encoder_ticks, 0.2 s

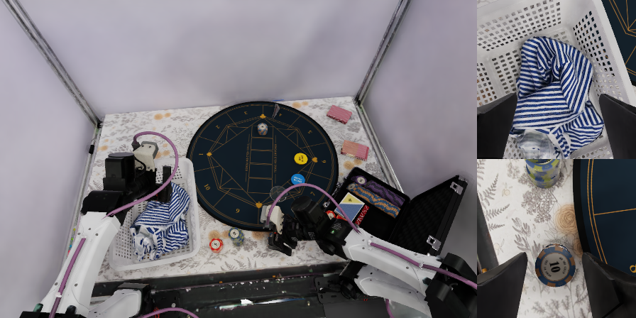R joints 40 59 22 -8 -25 -22, 157 -91 59, 21 74 -64, 96 -29 -1, 59. L joints -9 67 58 -37 7 4, 306 245 185, 67 -22 -71, -28 -96 3, 88. Camera -101 15 930, 54 -3 -84, -9 -100 -2
2507,2717,2298,1952,1759,1801,59,1949,2810,2709,1624,2130,2097,88

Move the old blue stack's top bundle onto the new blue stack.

2507,2717,2298,1952,1759,1801,26,1949,2810,2709,1624,2130,2097,88
